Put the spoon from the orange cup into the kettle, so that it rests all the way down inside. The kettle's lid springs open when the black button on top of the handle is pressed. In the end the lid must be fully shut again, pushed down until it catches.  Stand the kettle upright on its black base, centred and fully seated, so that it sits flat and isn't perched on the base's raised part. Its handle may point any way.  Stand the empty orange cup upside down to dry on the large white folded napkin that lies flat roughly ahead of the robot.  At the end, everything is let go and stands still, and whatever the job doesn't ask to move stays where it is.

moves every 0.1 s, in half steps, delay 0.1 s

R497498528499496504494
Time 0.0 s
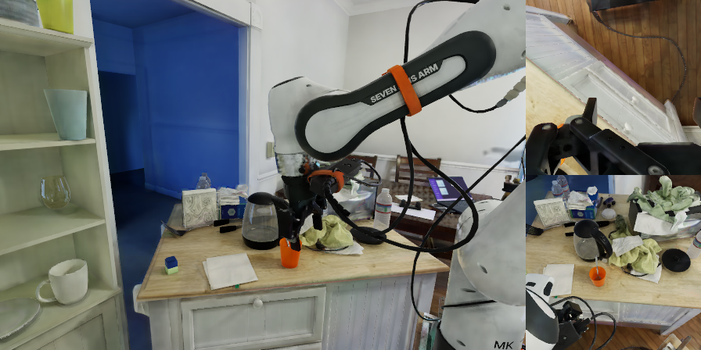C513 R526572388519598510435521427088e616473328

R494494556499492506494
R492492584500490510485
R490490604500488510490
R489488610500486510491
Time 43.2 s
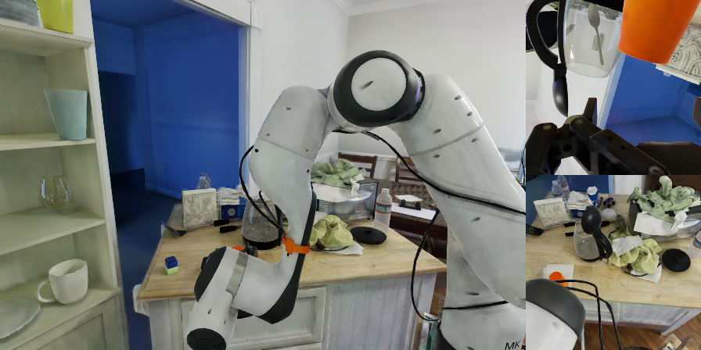C513 R480593431502506600405531500087e544489363

R575416513461488453491
R579422514459488454491
R584428517457486456485
R588434519456486458493
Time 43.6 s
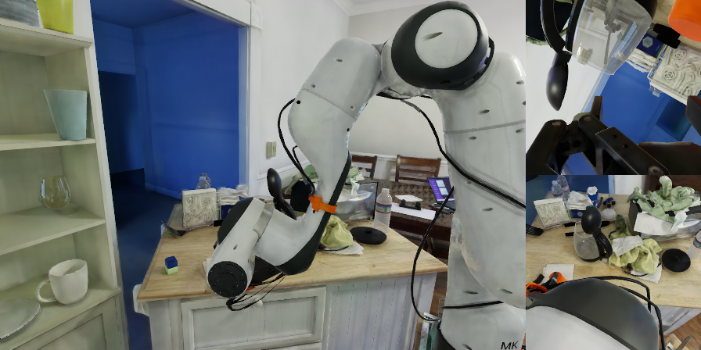C513 R487582435500523597414550488077e563476359

R592440522456486462485
R594446522453486466492
R591452526450484469484
R587454527450482473492
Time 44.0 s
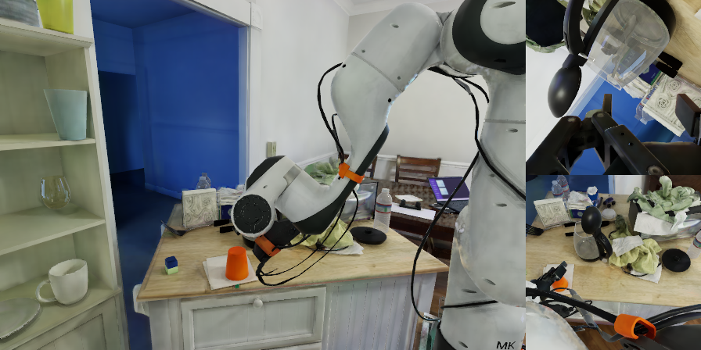C513 R498574442501543590426561472061e582469353

R580458532449480477484
R573460535448478483491
R566466542449474487484
R559468547448474493492
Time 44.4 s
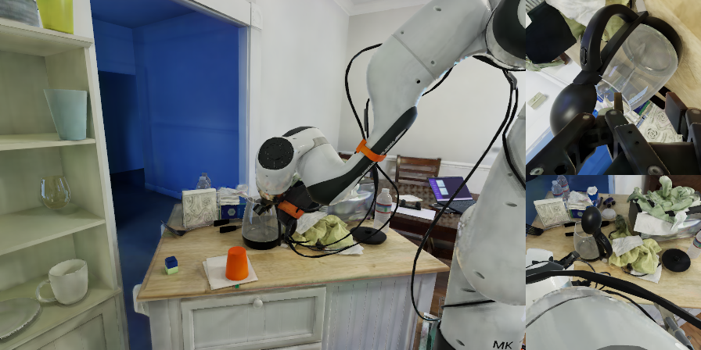C513 R509569450502563577437561452042e594468349

R550470551450472497486
R541470558449472501493
R529468566450470506487
R522468571452470508493
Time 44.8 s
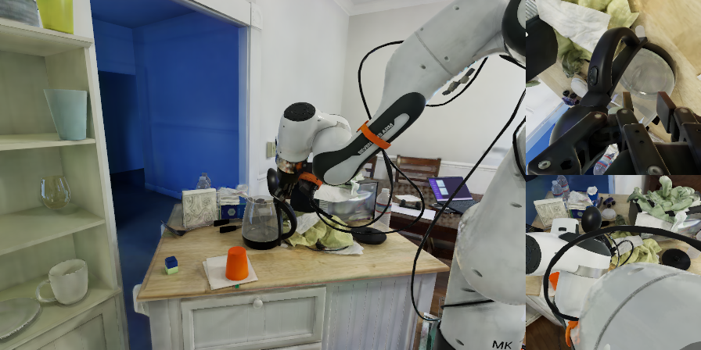C513 R520566460497582557444546431027e601468351

R513470575454470510487
R511474579456470511493
R500484559468478507494
R496486556471480505493
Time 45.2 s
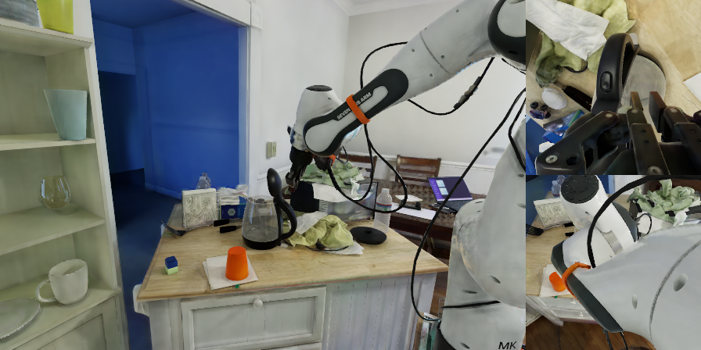C513 R525563469488592538451528418014e602468356

R495488552473482503493
R497486552473482503494
R496484546481486503500
R495484544483488503495
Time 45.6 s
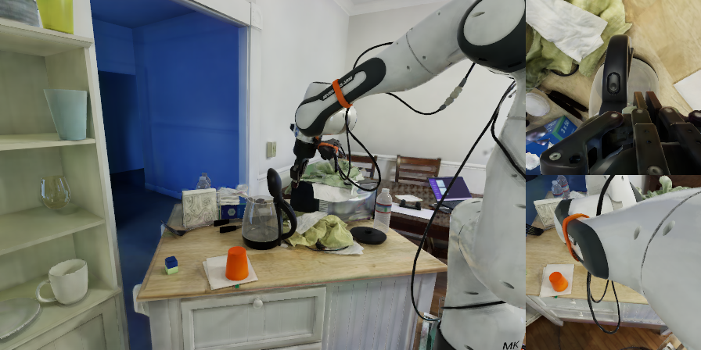C513 R527562476484596524457515411007e597469361

R494486537485490504495
R494486535485492504500
R494486534489492504500
R495484532491494505500
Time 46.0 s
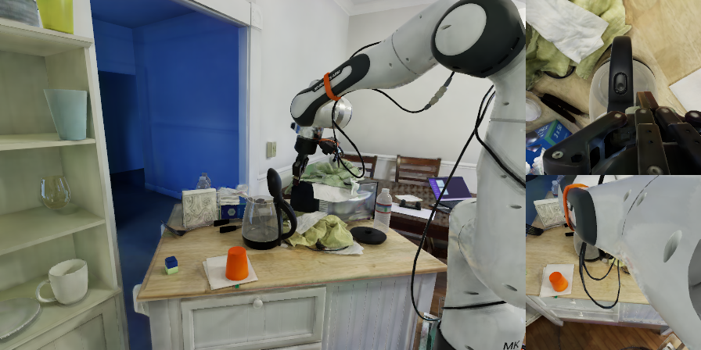C513 R528561480483598514461506408002e590470365

R495484530491494505500
R497484528491494505498
R499484530491494505498
R498486526495496503498
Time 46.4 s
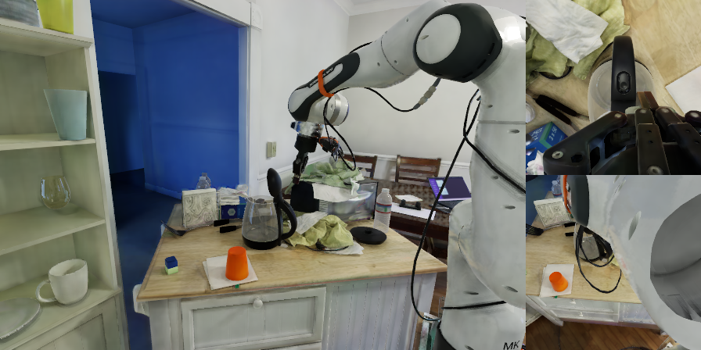C513 R529561482482598509463501407002e585471368

R496488522
R493488515
R492488511
R492486509
